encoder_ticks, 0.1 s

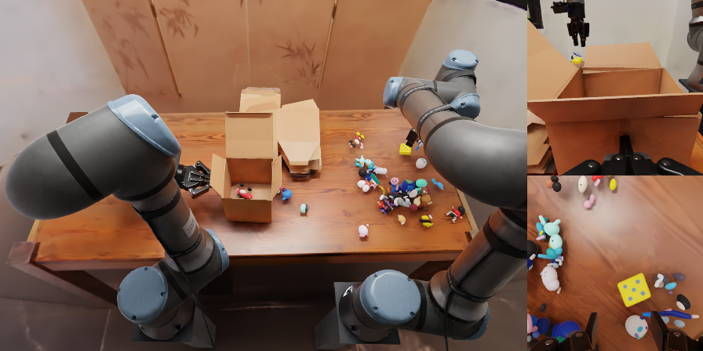R joints -99 -106 -102 -64 90 -56, 524 -494 124, -4 1 -100, 72 -69 -4, 55. L joints -50 -100 -132 -104 43 159, 353 143 116, -2 -96 -27, -100 1 4, 0. Camera -159 7 983, 53 0 -85, 1 -100 0
927,845,883,1319,3077,1416,55,1475,909,541,869,2537,3862,0

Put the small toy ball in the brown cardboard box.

857,832,868,1367,3074,1534,54,1475,909,541,869,2537,3862,0
